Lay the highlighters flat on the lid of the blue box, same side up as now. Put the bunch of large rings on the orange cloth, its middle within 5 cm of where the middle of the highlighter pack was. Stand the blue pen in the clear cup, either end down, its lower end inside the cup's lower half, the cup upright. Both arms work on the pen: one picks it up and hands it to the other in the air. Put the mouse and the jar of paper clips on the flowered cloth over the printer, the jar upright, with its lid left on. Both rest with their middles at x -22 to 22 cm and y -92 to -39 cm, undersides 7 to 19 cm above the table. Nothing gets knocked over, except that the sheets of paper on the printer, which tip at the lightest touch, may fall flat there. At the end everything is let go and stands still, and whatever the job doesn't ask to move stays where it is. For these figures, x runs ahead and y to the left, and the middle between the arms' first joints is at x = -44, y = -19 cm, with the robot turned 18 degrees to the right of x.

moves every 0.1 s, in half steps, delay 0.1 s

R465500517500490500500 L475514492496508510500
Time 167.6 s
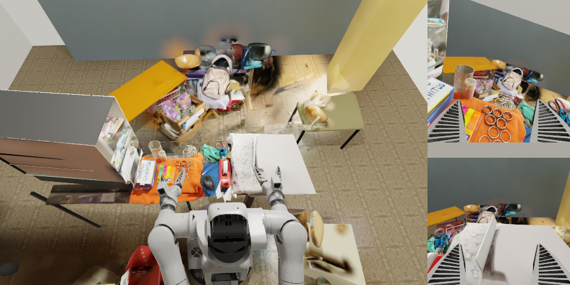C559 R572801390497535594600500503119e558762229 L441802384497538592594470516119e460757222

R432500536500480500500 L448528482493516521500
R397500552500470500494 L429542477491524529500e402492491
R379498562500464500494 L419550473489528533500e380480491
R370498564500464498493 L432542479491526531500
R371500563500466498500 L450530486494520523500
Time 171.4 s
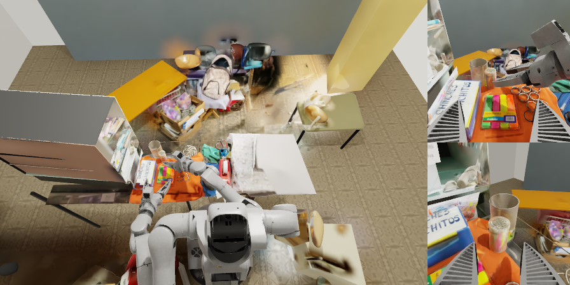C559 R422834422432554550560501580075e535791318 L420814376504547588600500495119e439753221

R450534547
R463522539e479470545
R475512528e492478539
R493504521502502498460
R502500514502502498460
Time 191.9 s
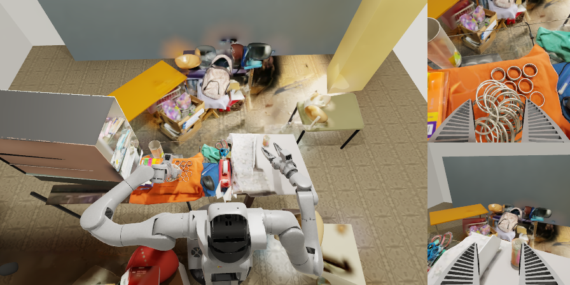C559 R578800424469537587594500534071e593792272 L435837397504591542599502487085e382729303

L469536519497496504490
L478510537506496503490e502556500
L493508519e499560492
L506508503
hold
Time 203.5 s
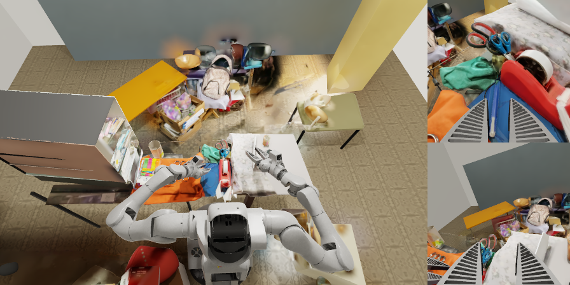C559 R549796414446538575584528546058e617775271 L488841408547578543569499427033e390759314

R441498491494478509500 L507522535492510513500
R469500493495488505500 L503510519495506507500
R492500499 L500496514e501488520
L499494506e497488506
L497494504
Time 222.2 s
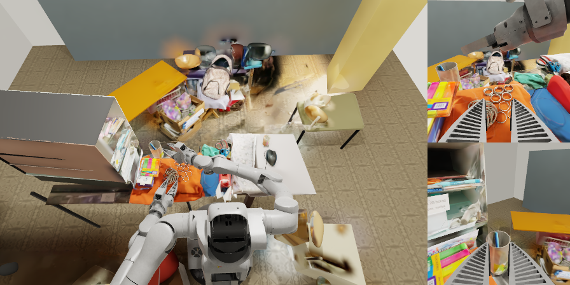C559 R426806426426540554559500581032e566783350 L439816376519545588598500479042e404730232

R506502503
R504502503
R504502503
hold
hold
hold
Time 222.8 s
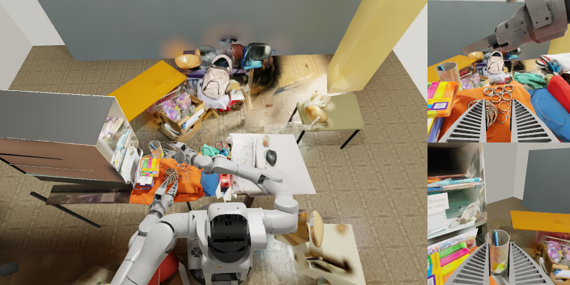C559 R427806426426540554559500581032e566783349 L439816376519545588598500479042e404730232

hold
hold
hold
hold
hold
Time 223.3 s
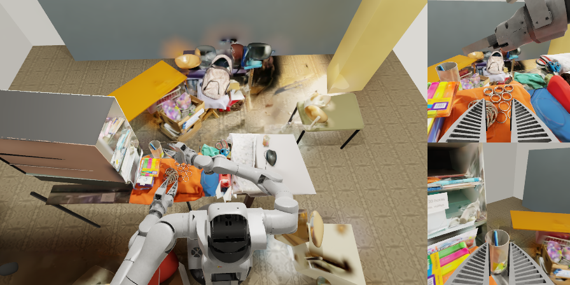C559 R427806426426540554559500581032e566783349 L439816376519545588598500479042e404730232

hold
hold
hold
hold
hold
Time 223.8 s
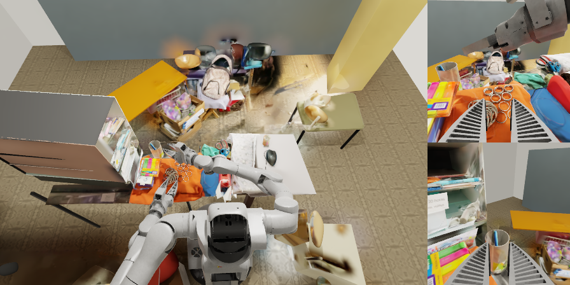C559 R427806426426540554559500581032e566783349 L439816376519545588598500479042e404730232

done
